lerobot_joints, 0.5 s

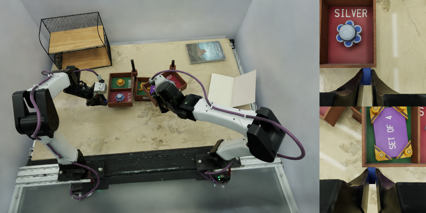R joints 49 74 47 -15 14 12, 254 -62 135, 64 38 -66, 51 -86 0, 12. L joints 1 103 68 -57 50 93, 310 203 85, -2 -77 -64, -100 2 0, 12. Camera -166 -35 902, 47 -3 -88, -8 -100 -1
{"right_j1.pos": 49.0, "right_j2.pos": 74.4, "right_j3.pos": 47.2, "right_j4.pos": -14.8, "right_j5.pos": 13.7, "right_j6.pos": 11.7, "right_grip.pos": 14, "left_j1.pos": 1.5, "left_j2.pos": 102.9, "left_j3.pos": 67.9, "left_j4.pos": -57.0, "left_j5.pos": 49.8, "left_j6.pos": 93.3, "left_grip.pos": 14}

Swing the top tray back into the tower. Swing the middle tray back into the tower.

{"right_j1.pos": 57.1, "right_j2.pos": 98.6, "right_j3.pos": 71.0, "right_j4.pos": -21.8, "right_j5.pos": 33.6, "right_j6.pos": 34.5, "right_grip.pos": 0, "left_j1.pos": 1.9, "left_j2.pos": 104.4, "left_j3.pos": 70.1, "left_j4.pos": -59.8, "left_j5.pos": 51.1, "left_j6.pos": 95.5, "left_grip.pos": 0}
